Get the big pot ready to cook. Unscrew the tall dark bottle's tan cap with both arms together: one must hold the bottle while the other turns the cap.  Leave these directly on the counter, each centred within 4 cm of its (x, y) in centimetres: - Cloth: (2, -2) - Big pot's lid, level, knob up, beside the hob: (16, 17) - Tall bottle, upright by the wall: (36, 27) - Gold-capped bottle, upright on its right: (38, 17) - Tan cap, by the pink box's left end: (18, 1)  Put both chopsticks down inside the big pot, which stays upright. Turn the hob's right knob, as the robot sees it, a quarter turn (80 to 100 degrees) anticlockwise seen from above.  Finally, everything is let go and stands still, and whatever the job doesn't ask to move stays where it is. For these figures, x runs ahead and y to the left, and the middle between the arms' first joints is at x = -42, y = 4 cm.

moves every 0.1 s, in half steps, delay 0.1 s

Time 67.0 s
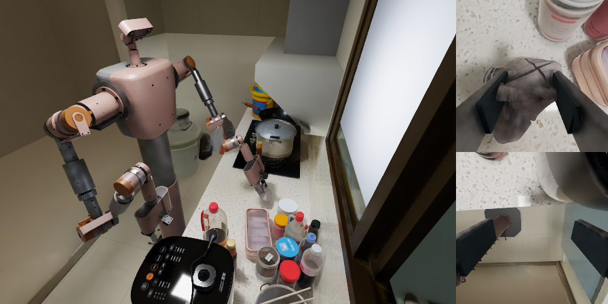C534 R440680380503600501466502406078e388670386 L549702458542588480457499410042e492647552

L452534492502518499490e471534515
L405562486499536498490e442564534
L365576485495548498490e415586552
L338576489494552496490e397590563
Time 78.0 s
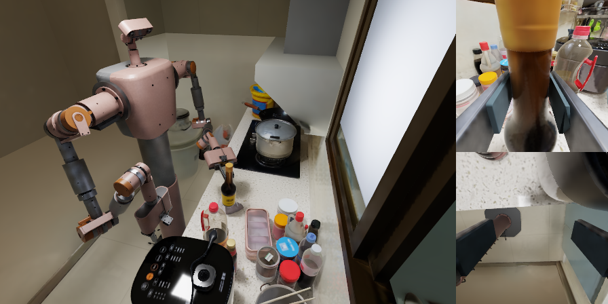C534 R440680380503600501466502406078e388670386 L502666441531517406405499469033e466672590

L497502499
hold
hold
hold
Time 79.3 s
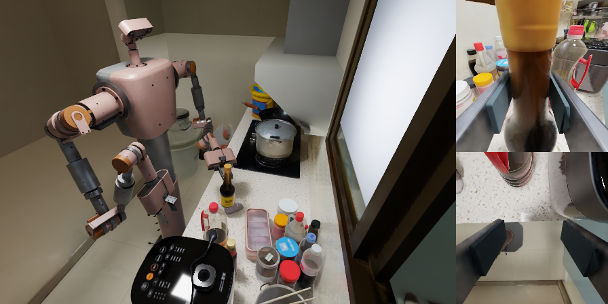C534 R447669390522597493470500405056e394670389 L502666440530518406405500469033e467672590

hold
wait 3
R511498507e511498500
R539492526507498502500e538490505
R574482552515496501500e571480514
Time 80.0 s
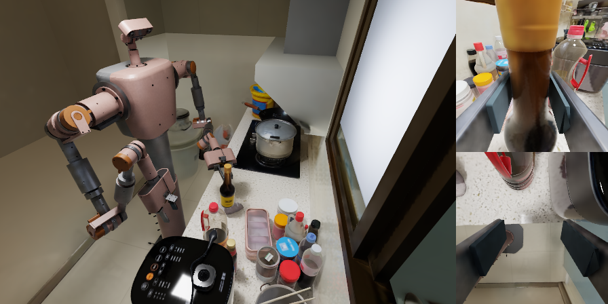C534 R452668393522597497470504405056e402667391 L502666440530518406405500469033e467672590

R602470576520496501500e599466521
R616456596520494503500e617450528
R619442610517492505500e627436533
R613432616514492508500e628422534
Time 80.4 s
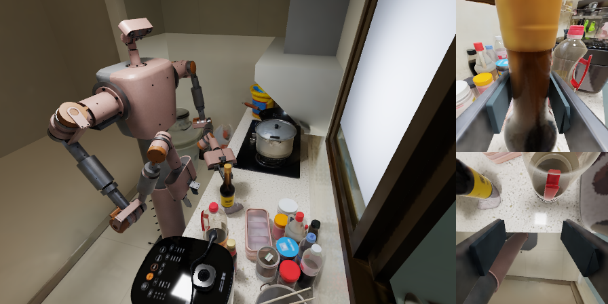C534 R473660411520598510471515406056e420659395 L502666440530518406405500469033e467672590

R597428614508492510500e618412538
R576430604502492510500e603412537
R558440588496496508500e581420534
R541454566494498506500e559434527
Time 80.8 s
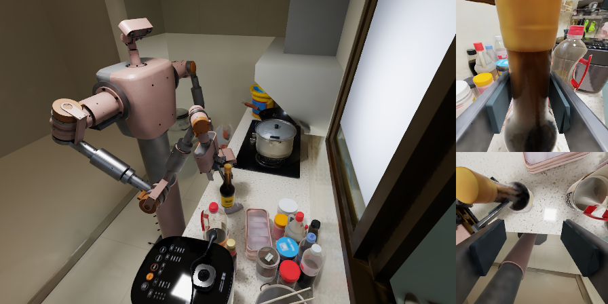C534 R490647432512598513472516405056e440644402 L502666440530518406405500469033e467672590

R521472541495498504500e534458517
R508490516e513484506
hold
hold
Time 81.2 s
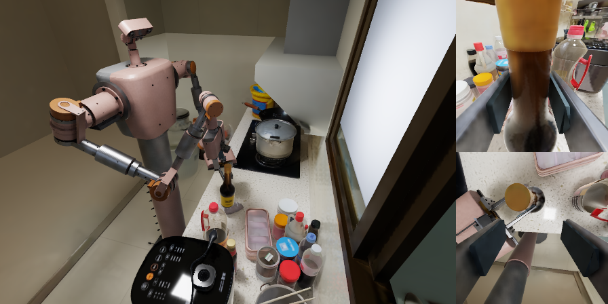C534 R493642438511599511473514405056e447636405 L502666440530518406405500469033e467672590

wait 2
R505500502499502503500e505492502
R519500512495504508500e517476506
R533502520490506512500e529458511
R539502520486506514500e534448511
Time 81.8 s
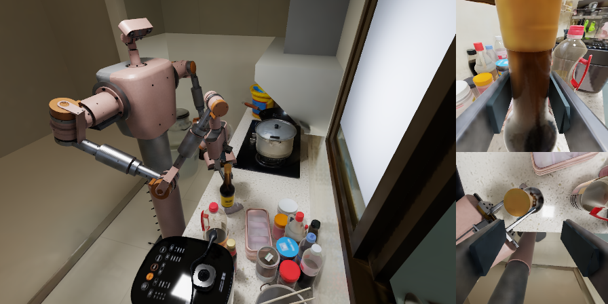C534 R497644440504600506468507405056e450632406 L502666440530518406405500469033e467672590

R535502515485508512500e530450512
R524502508490506508500e521466510
R510500503e508484505
hold
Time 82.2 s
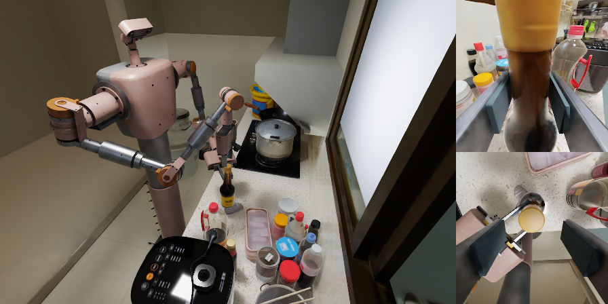C534 R501644442500600500465500406056e453626407 L502666440530518406405500469033e467672590

hold
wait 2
R503522501e494512500
R503562501e480538497
R499572503e475544496
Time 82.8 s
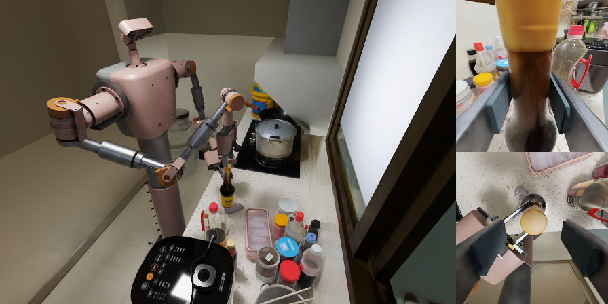C534 R502651443500600501465501406056e452628407 L502666440530518406405500469033e467672590

R498540501e487524498
R498512501
hold
hold
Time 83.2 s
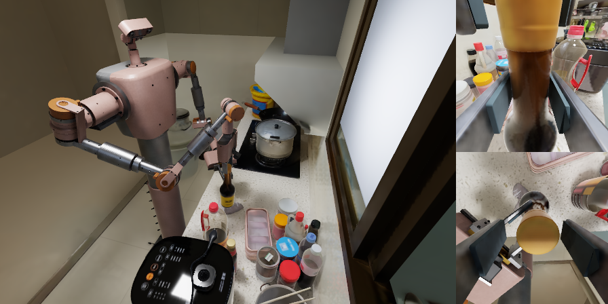C534 R501654443499600501466500406056e450632407 L502666440530518406405500469033e467672590

hold
R502502495500500500460
R502502493500500500460
R501502496500500500465
R502500499500500500468
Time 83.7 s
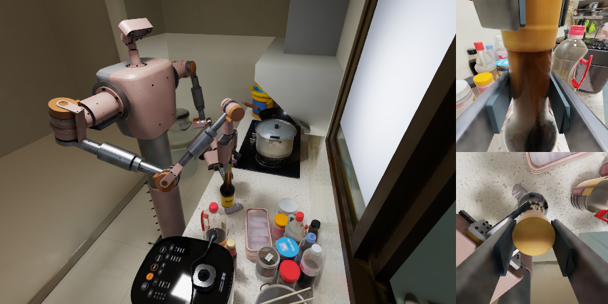C534 R502655442499600501465500406033e450631406 L502666441530518406405499469033e467672590

R502500499500454500468
R500500500500408500468
R501500497498400501490
R501500497497400499490
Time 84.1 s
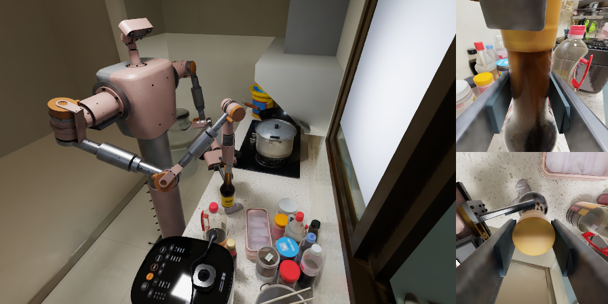C534 R502655442499600500520500402033e451629402 L502666441530518406405499469033e467672590

R501500497499400498490
R501502497500400500490
R501502497500400500490e503490486
R501500497500400500490e501494491
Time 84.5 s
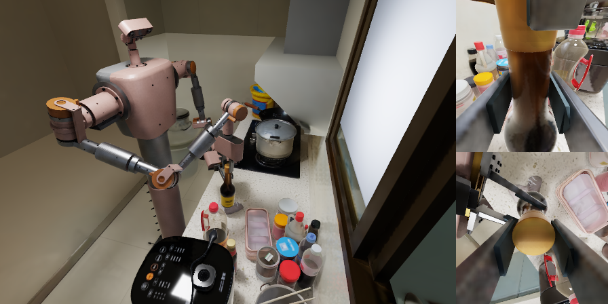C534 R502654442500600500589500455033e452625395 L502666441530518406405499469033e467672590

R500500500500402500490
R499500498499400498490
R501502497497400499490
R500502500498402501490e499504509 L500496500
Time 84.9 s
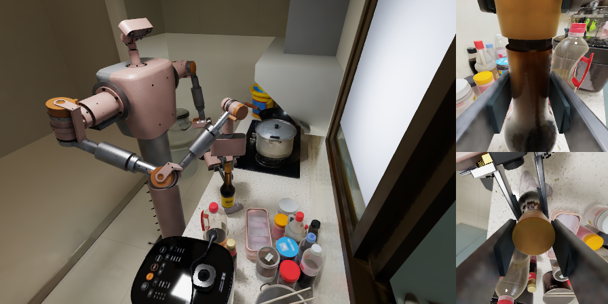C534 R502654442500600500594500533033e453623393 L502667441530518406405500469033e467672590

R500502500500402500490
R500502500500400500490
R499480498500446500490
R499460498500492500490
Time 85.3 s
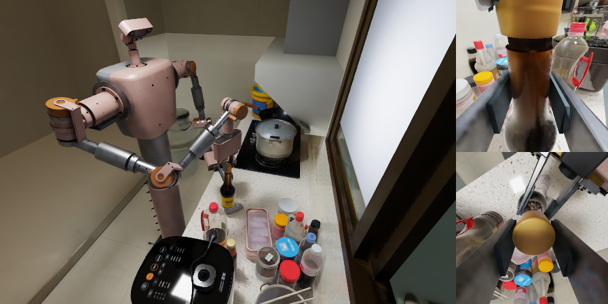C534 R501651442500600500564500577033e453623396 L502665440530517406405499469033e467672590

R501452502
R501450504 L501508502
R501470502 L500506500
R501490502
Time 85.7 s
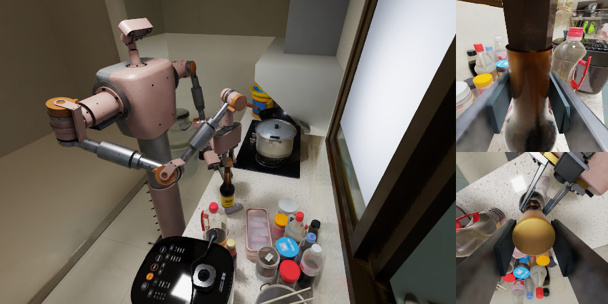C534 R502644442501600500564499577033e454622400 L502665440530517406405499469033e467672590

hold
hold
hold
L515504501500496500490e499500496
L559514504504486499490e504498488
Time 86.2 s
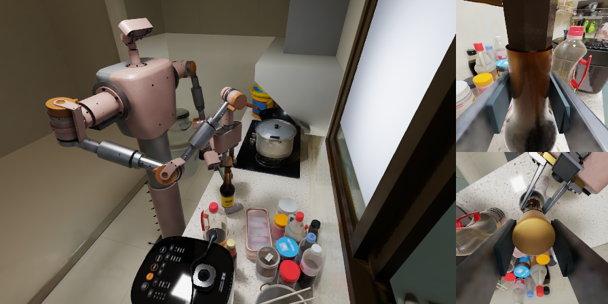C534 R502644442501600500564499576033e455622401 L505667441532518407406499467033e468671589

L617526511508472497490e511494477
L668532524509460497490e518490468
L704532540509450495490e524488459
L727528562507442495490e525484452
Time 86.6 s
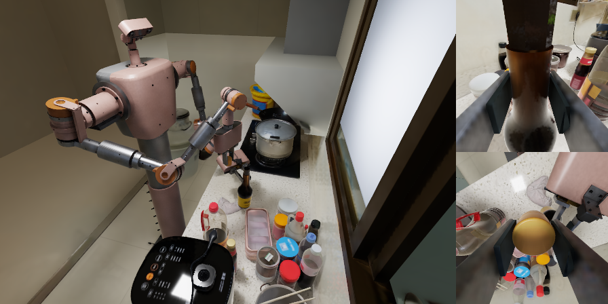C534 R502644442501600500564500576033e455622401 L535672446555522420417502444033e470670584

L731524584507440495490e526480448
L720518601503438497490e527478445
L698514611499438496490e526476444
L669510613499444496490e523474447
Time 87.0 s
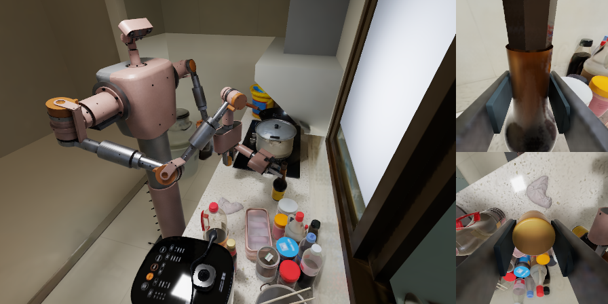C534 R502644442501600500564500576033e455622401 L585677469588521457455503411033e476665572

L636510606497450497490e520474450
L604510592494458496490e518476455
L574508575499468496490e514480463
L547506553499476498490e509484473
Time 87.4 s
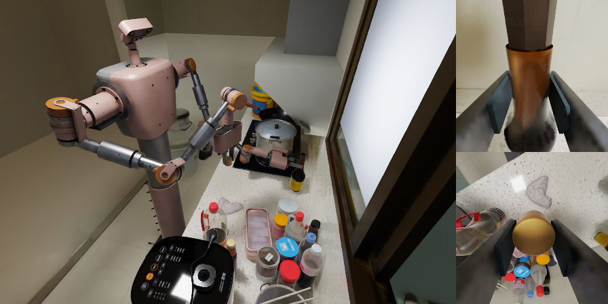C534 R502644442501600500564500576033e455622401 L603680486596518480480501402033e479661564

L524502532497486499490e506490483
L509502512e502496495
L503498503
hold
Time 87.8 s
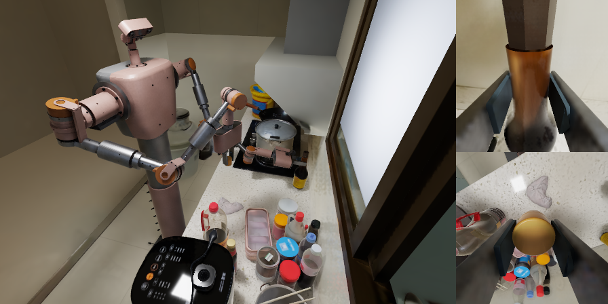C534 R502644442501600500564500576033e455622401 L606680489597518486486500401033e480660562

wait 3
L501512502e504498501
L500534500e509494501
L500542500e511494500
L501522502e506496500
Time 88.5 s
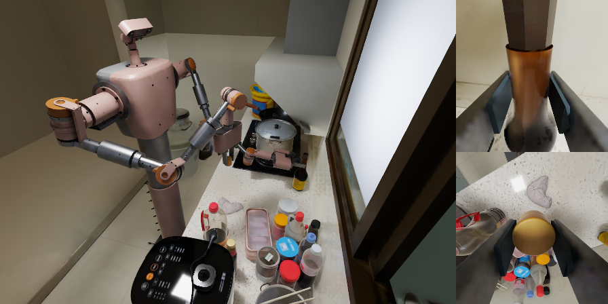C534 R502644442501600500564500576033e455622401 L607683488598516486485499401033e481659562

L501510502
L499508504
L499508504
L499508503
L499508503
L499506503
hold
L501502502500500500540
L501502502500500500540
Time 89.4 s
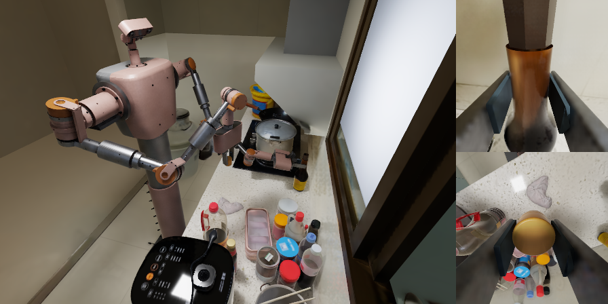C534 R502644442501600500564500576033e455622401 L607684489598516486485500401043e482659561

L500502500500500500535
L500498500500500500510
hold
hold
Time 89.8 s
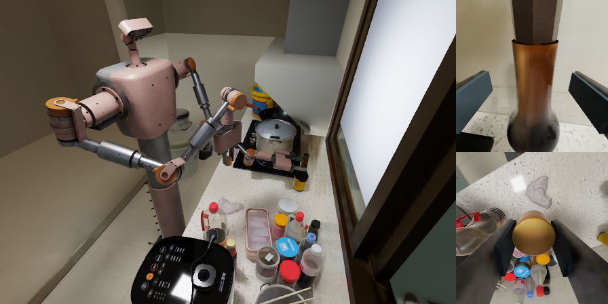C534 R502644442501600500564500576033e455622401 L607684489598517486485500401077e481659562

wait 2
L484488502
L467474503
L446458503498502501500
L433446503499504503500e467532544
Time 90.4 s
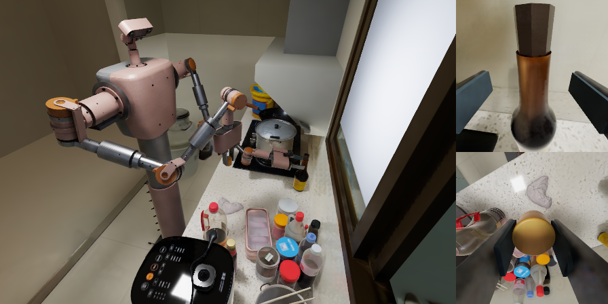C534 R502644442501600500564500576033e455622401 L599677489597517485484502401077e476663566

L430440494498512507500e485526557
L431436480499522509500
L432432476498524511500
L434432475500524511500e517502547
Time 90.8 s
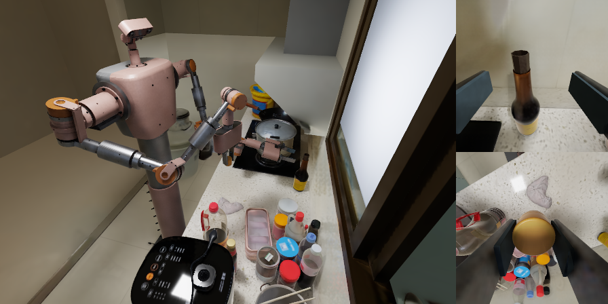C534 R502644442501600500564500576033e455622401 L585664486593524471470502405077e474667574

L435432475500526511500e540492551
L436432476502526510500
L448442481499520509500
L460456485500516506500
